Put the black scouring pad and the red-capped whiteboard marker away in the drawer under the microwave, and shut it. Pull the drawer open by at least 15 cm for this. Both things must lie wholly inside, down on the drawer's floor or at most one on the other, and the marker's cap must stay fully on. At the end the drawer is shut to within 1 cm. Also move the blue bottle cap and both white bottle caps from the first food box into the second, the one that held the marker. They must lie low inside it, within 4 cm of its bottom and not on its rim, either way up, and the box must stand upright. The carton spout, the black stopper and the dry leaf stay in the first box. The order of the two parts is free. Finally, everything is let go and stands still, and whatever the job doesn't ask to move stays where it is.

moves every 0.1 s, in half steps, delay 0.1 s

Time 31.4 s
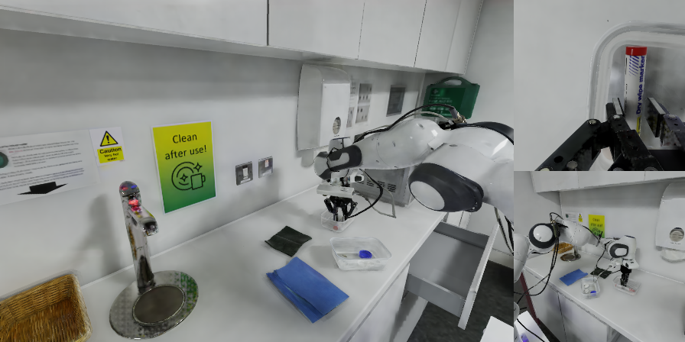C519 R586635473510599492421513561030e600538364

R499498504
R499496504
R501496504
hold
hold
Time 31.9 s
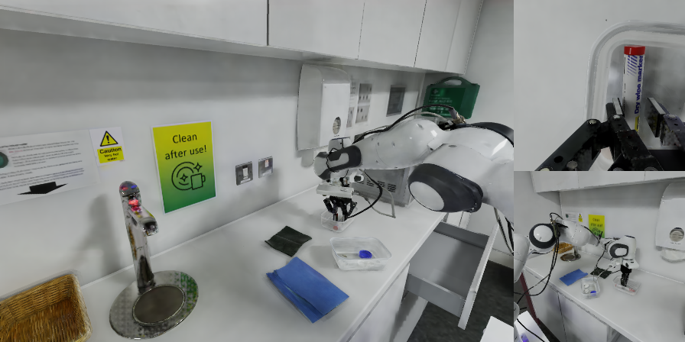C519 R586635474510599493421513560030e600539364

hold
hold
hold
hold
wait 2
R500502498498500500470
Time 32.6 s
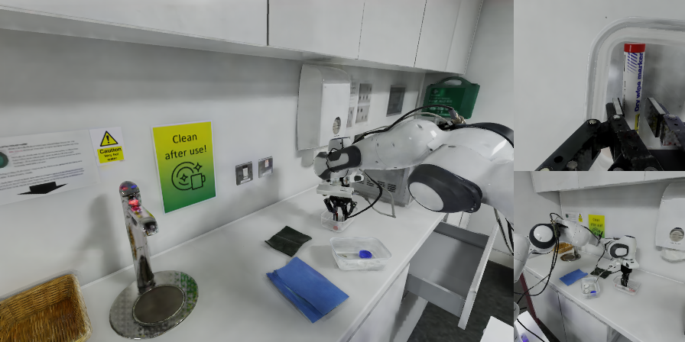C519 R586635474511599493421513560030e599539364

R500504498498500500470
R500504498498500500473
R500504498498500500482
R500502498498500500483
R500498498498500500483
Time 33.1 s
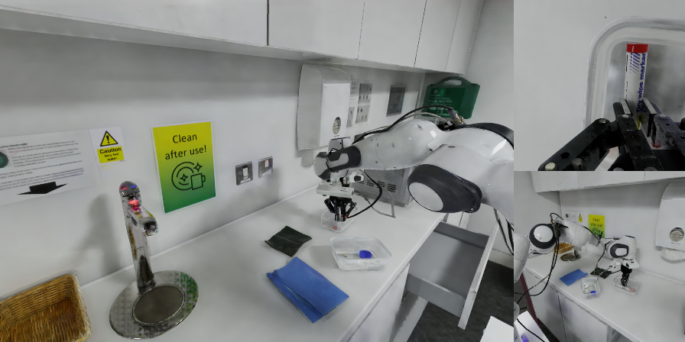C519 R586635474511599493421513560017e600539364

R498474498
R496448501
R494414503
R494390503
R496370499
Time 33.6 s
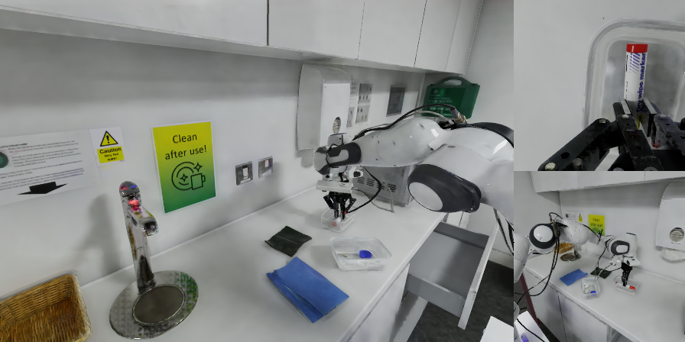C519 R585627475510599492421513560017e601538365

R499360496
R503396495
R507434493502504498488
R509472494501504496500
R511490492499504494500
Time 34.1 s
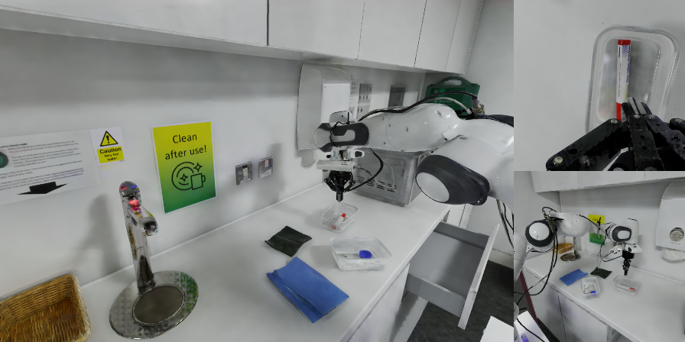C519 R584611476509599492420511559000e604535364

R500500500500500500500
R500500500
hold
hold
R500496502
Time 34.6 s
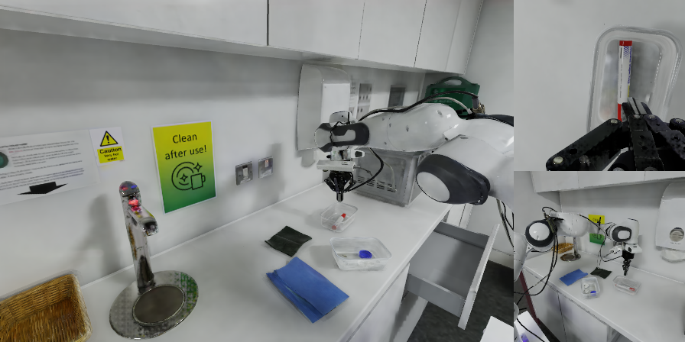C519 R584611475509599491420512559000e604535364

R500496502
R502522502504500501530
R502548502507502503530
R504574501509502505527
R506586497507502507518
R505568491505502505508
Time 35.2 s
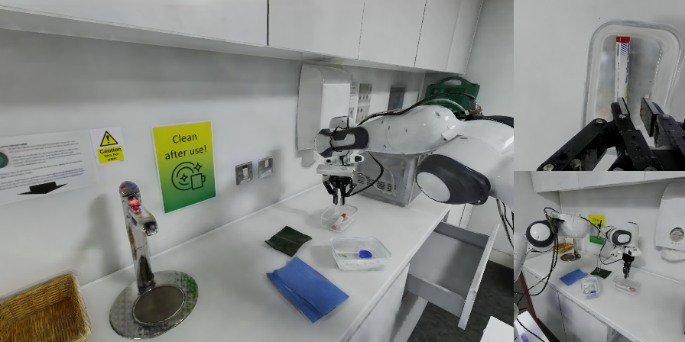C519 R584620477508600495420509559030e603535364

R502560489505500505500
R500550490
R498540490
R496534490
R496528490
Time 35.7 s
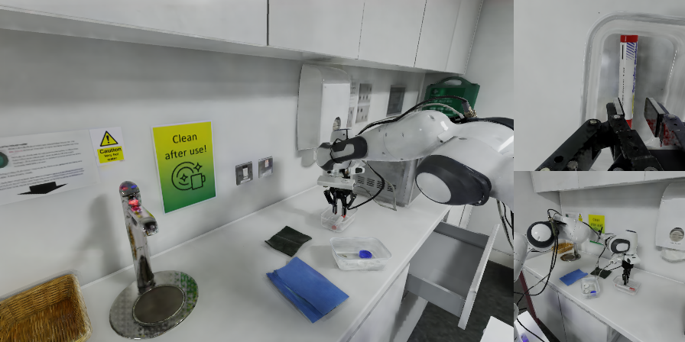C519 R585628476507600496420509560029e603536364

R495520493
R495516495
R495512495
R495510497
R495518497
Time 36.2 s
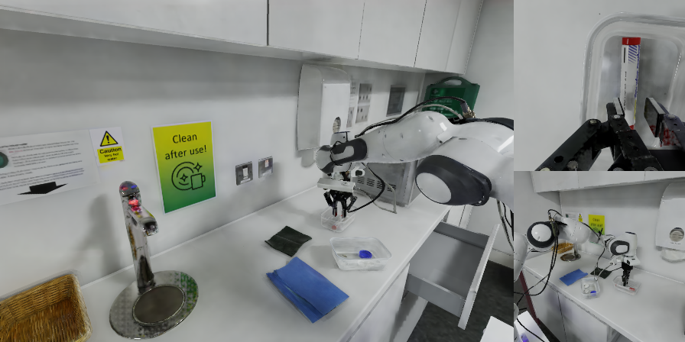C519 R585629476507600496420508560029e603536364

R497524494
R499528494
R499524496
R500524498
R500524498
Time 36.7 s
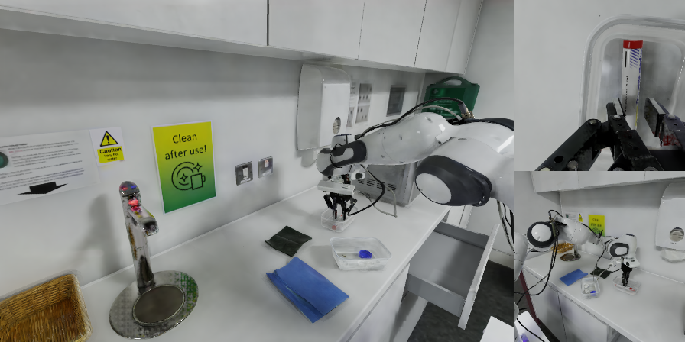C519 R585632475506600496420507560029e602536364

R500520500
R500518500
R498516500
R498514500
R498512500
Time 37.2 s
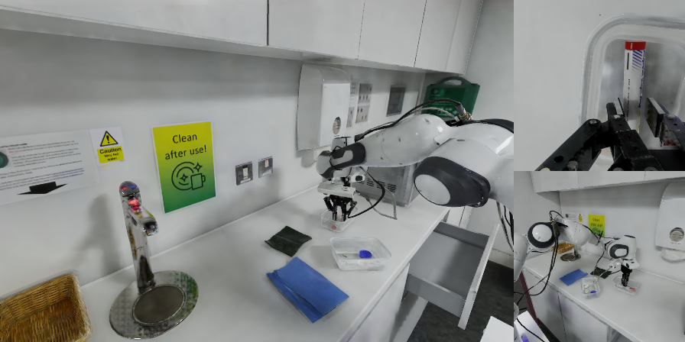C519 R585634475506600496420507560029e602536364

R498510500
R498510500
R500508500
R502504500
hold
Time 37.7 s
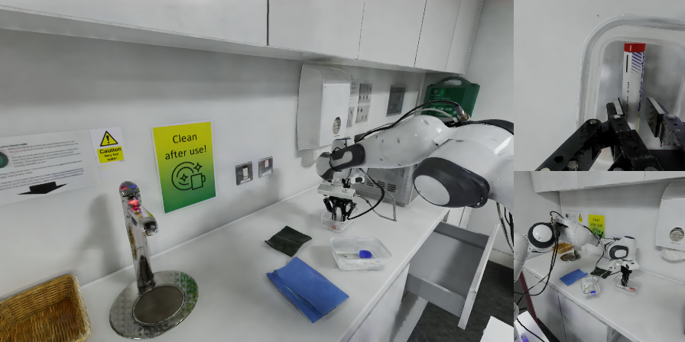C519 R585636475505600497420506559029e602537364

hold
hold
hold
hold
hold
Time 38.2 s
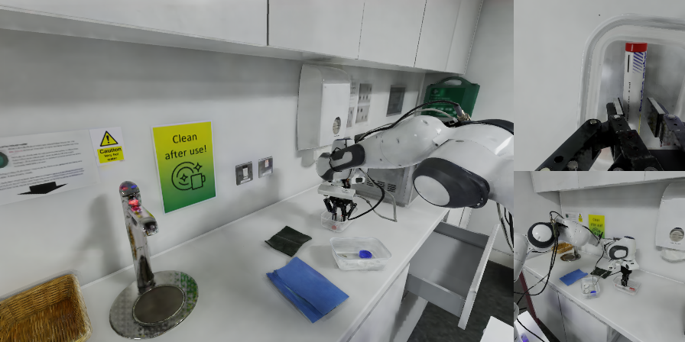C519 R585636475505600497420506559029e601537364

hold
hold
R498500500498500500470
R498500500498500500470
R498500500498500500473
R500500500498500498483
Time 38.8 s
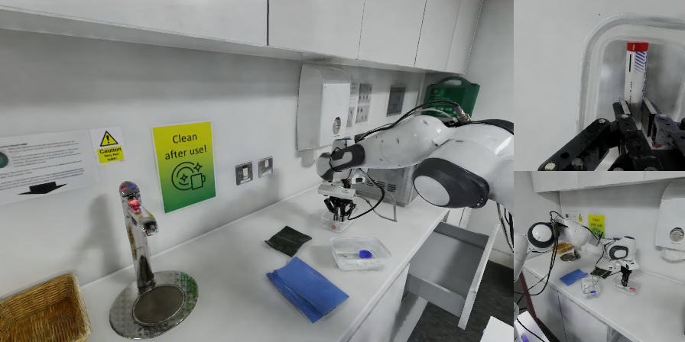C519 R585636475505600497420506559017e601537364

R500500500498500498483
R500500500498500498483
hold
hold
hold
hold
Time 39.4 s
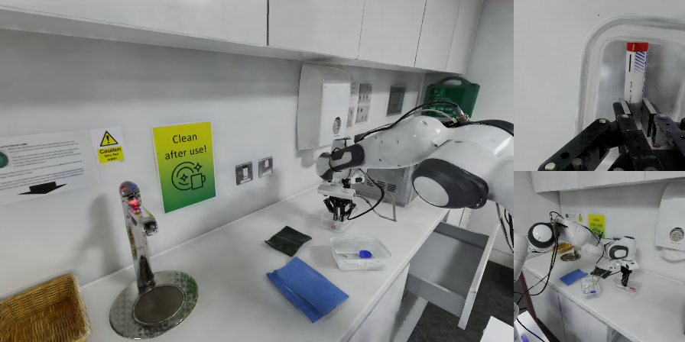C519 R585636475506600496420507559017e601537364

hold
hold
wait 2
R502494500
R500486500
R498472500
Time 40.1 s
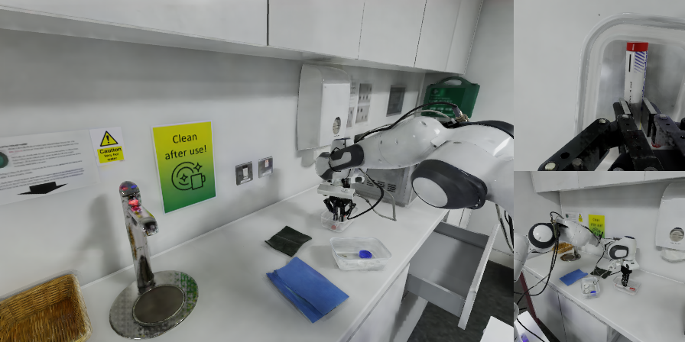C519 R585635475506600496420507559017e601537364

R496456503
R498460502
R500468500
R501478496
R501482494
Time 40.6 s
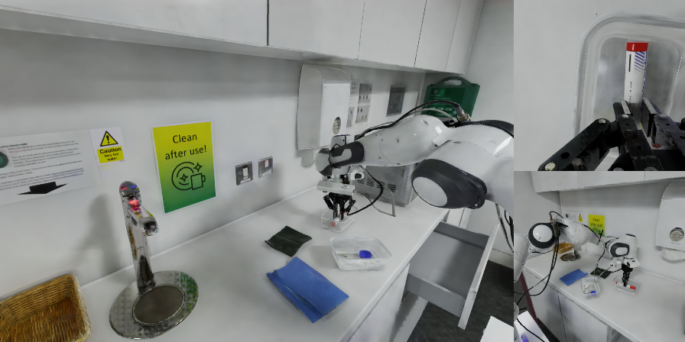C519 R584632476506600496419507559017e602537364

R501482494
R501484494
R499488494
R497494494
R497500494
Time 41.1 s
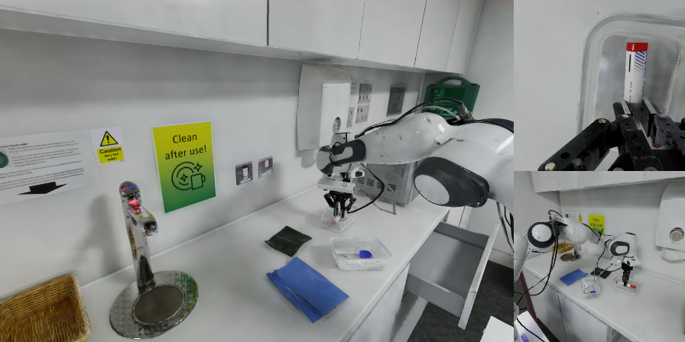C519 R585630476506600496420507559017e602536364

R499504494
R499506494
R499504496
hold
hold
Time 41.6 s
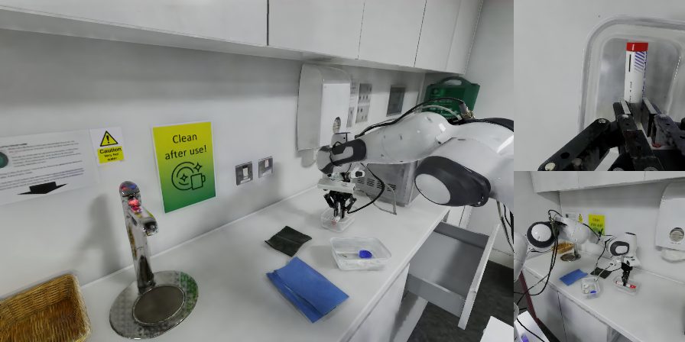C519 R585630475506600495420508559017e602536364

hold
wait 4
R500454502
R500406502
R518368499502502502490
R534348494
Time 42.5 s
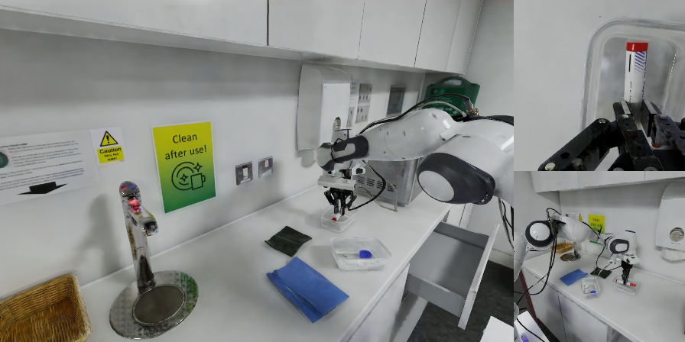C519 R585622476506600497420507559017e605533362

R561388491
R581436488498504502490
R593480488
R575504487
R576512491498500502490
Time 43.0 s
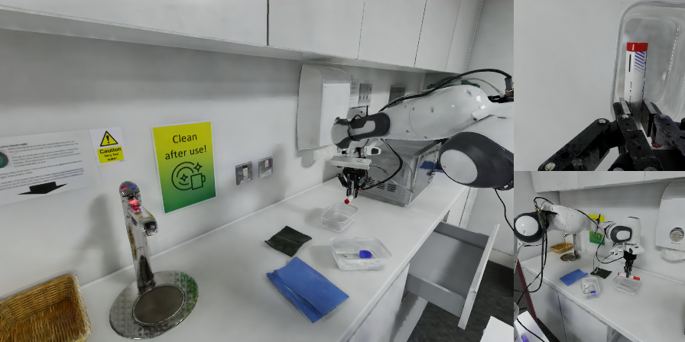C519 R598607474505600497422506563017e611525358

R578510495
R591510497
R575504497503498504490
R577504499
R579502499505498505490
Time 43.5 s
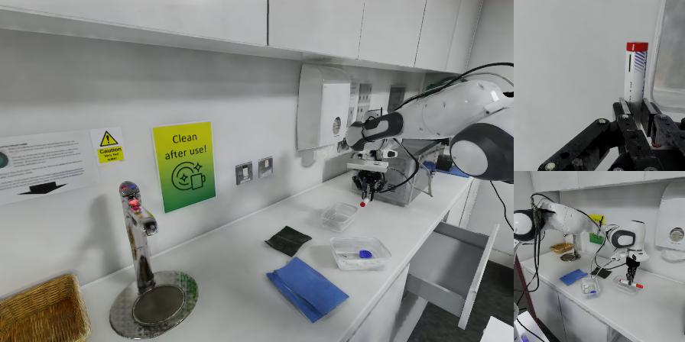C519 R613609472505600496423506564017e616522357

R589504499505498503490
R575502499
R577502499503498504490
R581502500505500503490
R591504501505500503490
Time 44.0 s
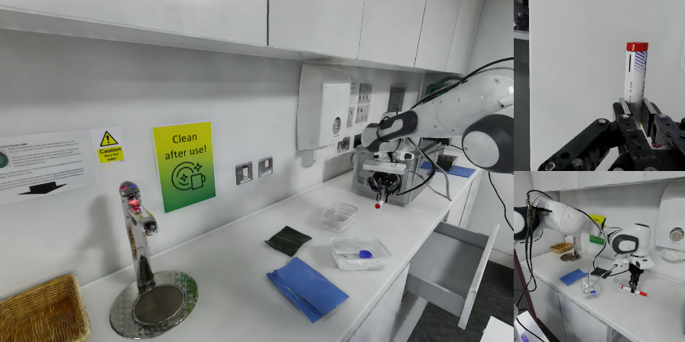C519 R627611471504600497425505565017e621519356

R576502503
R580502503
R584500504505498503490
R594502502505498503490
R578500503
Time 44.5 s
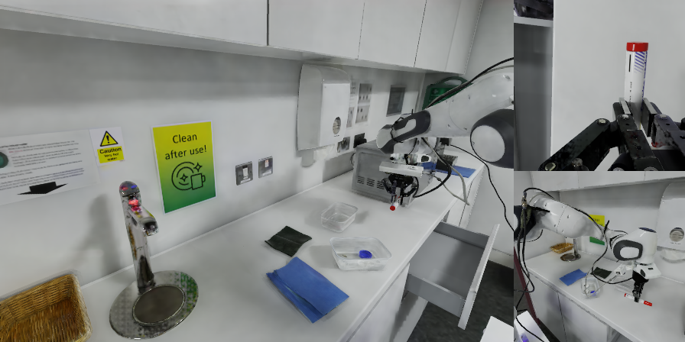C519 R644613469502600498426503567017e625517356

R580500503505500503490
R582500504507500503490
R592500505507500503490
R576500505505498503490
R578500507505500503490
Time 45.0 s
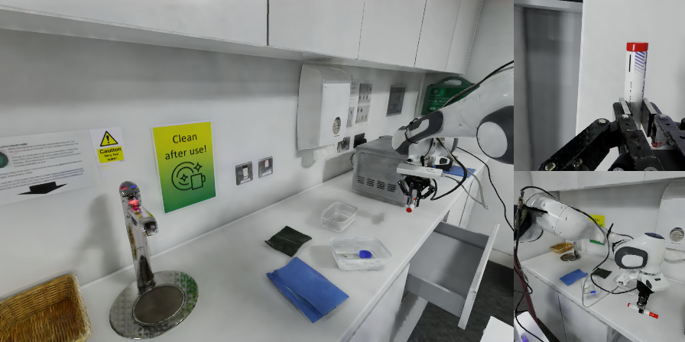C519 R657614468502600498427502568017e629516356

R583500508507500505490
R591502509507500505490
R575502510507500505490
R579502511507500505490
R583504512507500503490
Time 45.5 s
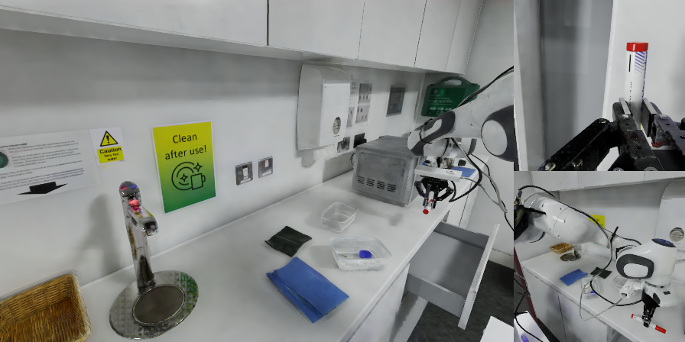C519 R673614466500600500428501569017e633516358

R593506512507500503490
R579506513
R584510516504500501490
R589514519504502501490
R597518522
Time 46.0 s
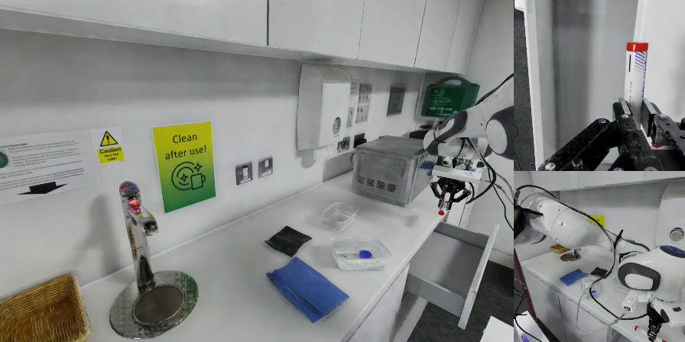C519 R685615464498600501429498571017e637517359

R583514524
R584522528506500499490
R583532533506500501490
R593540535
R581536533
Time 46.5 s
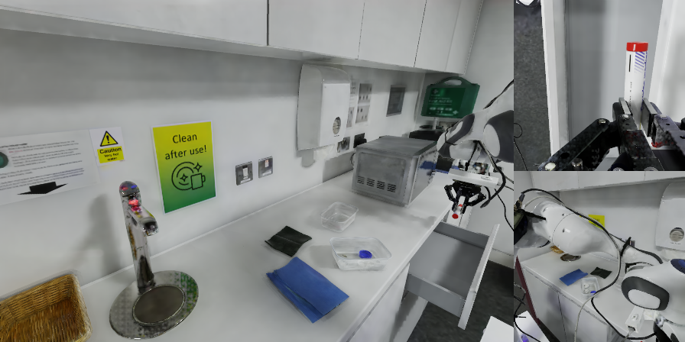C519 R699619463496600502431496572017e640520364

R577548537504500499490
R571560545504502499490
R573572548
R564562544
R558570545504500497490
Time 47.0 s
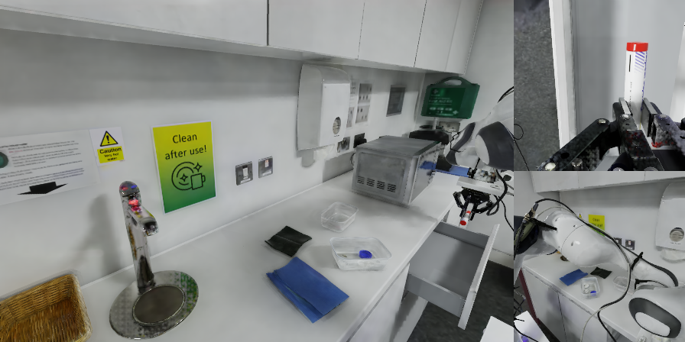C519 R710630465496600503433495574017e644527372

R553578548
R551588550506500499490
R546574545
R542580544
R538586544506498501490
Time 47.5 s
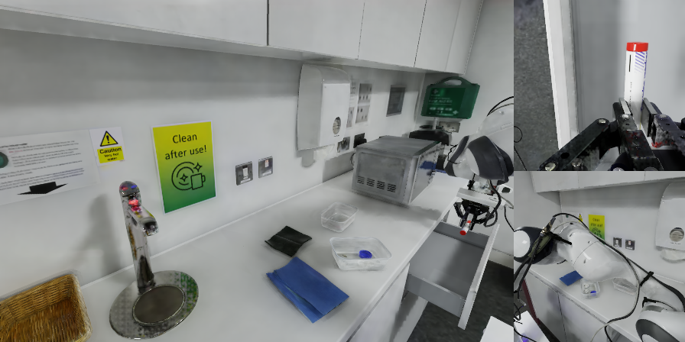C519 R715641468496600503434495575017e647534379

R536596545506498501490
R533580539
R530586535
R526590536
R522600535
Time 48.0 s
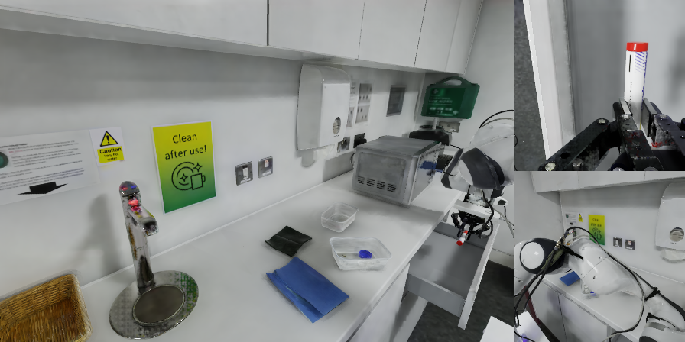C519 R716657471495600504435494576017e649542385

R522584533
R523584530
R521580529
R521576529
R521570527
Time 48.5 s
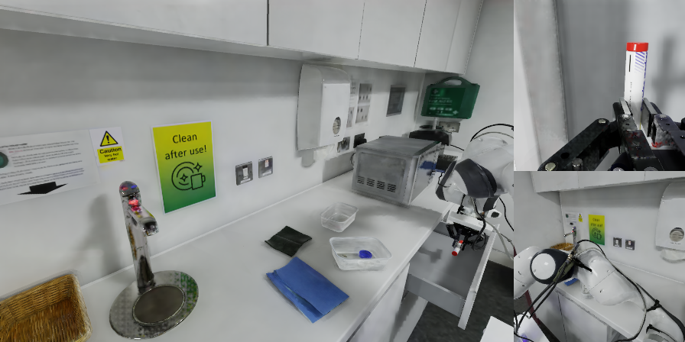C519 R716670472495600503435494575017e651549389

R521562527
R521554525
R521540525
R520534523506498501490
R520532523506498501490
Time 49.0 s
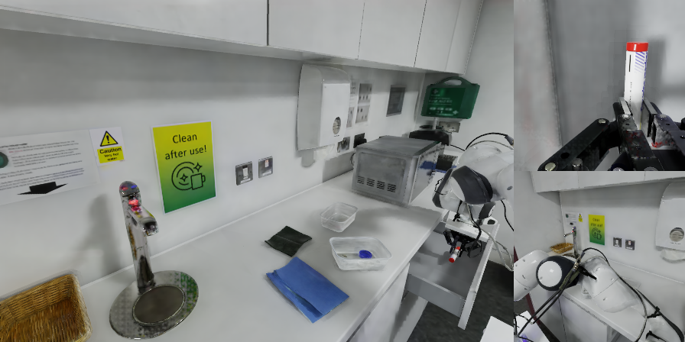C519 R716676473496600503435495575017e652553391

R520534521506498501490
R520536521
R520538521
R520536521
R520530521
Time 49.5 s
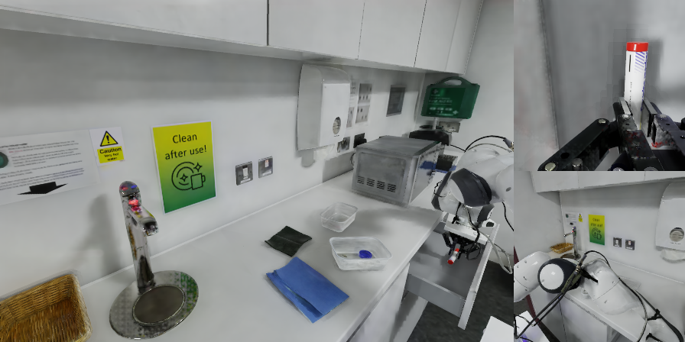C519 R716679473496600504435494576017e652555392

R521524519
R521520519
R519518519
R519518519
R519518517
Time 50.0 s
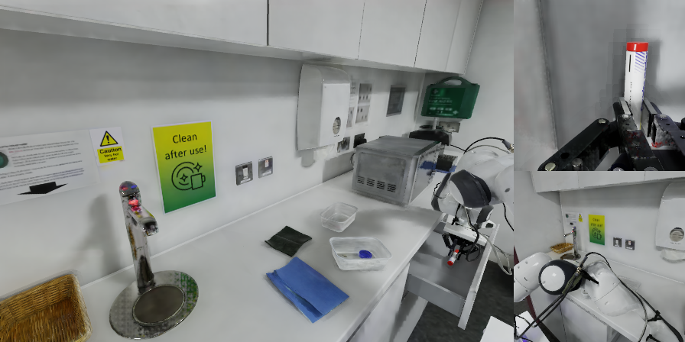C519 R716680474495600504435494575017e653557392

R517518513
R514514510
R505508507
R501500506
R496496503
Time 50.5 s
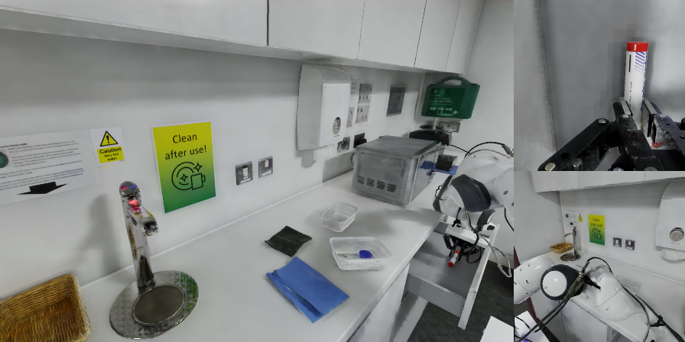C519 R719683475495600506434492575017e654559393

R496494501
R497496496
R497496494
R497498494
R497498494
R497498494
R497498494
R497498494
R497498494
R497496494
R497496496
R497496496
R498496498
R498496498
R498496500
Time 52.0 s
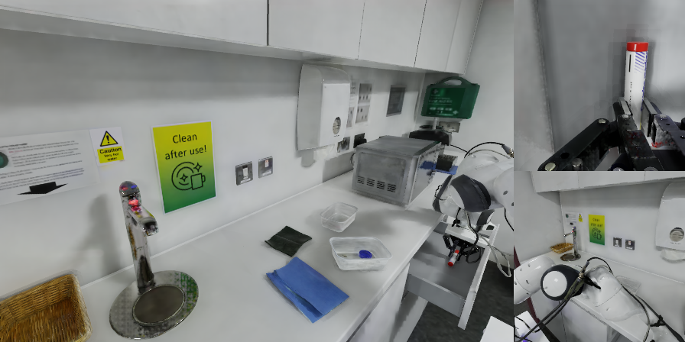C519 R718683475495600506434492575017e654559393

hold
hold
hold
hold
R502502498500500500523
R502500500500500500523
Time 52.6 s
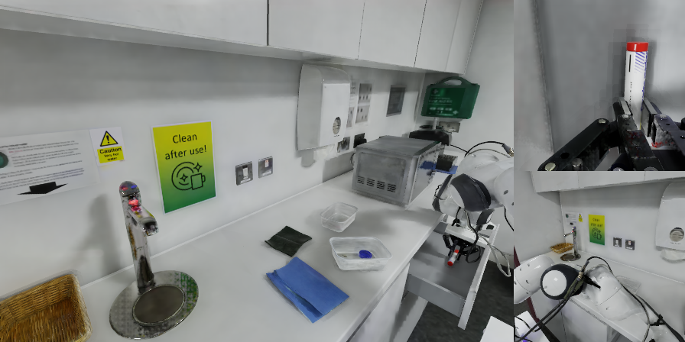C519 R718682475495600506434492575021e654559393

R502500500500500500523
R502500500500500500515
R502500500500500500506
hold
hold
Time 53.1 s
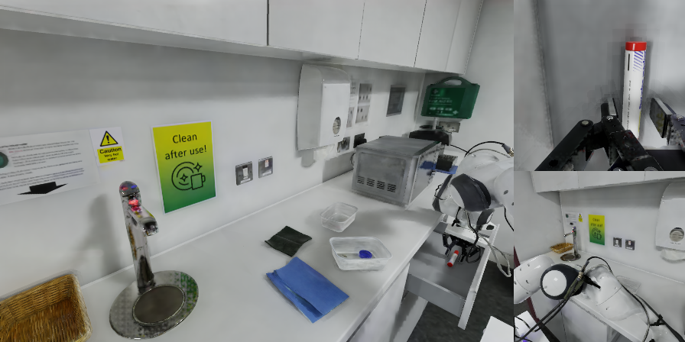C519 R718682475495600506434492575040e654557392

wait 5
R500498500
R500494500
R504448497
R505400495
R502360489
R495338483
R490332477
R487336474494500503500
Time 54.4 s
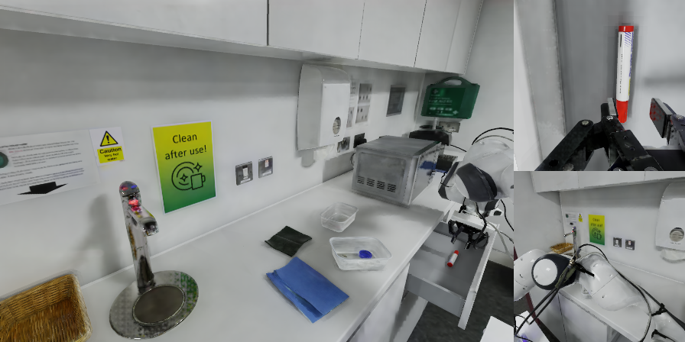C519 R722657476496600508434491574040e653546387

R487342474494500503530
R489346473494500503530
R477350473496498503527
R467352473496498503517
R432370469496498503509
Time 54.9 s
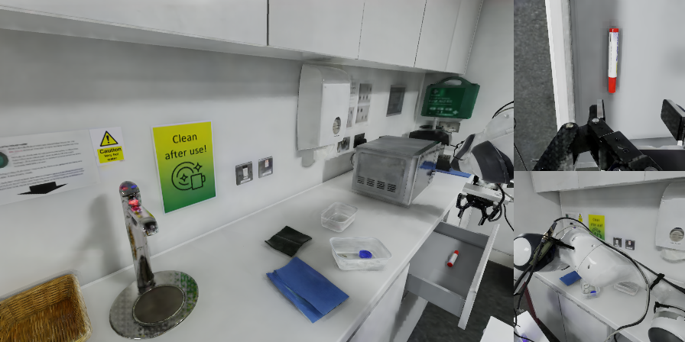C519 R721630474495600508433491574070e651533378

R401384466497498505500
R384422465
R380452464496498503500
R386474463
R420488469
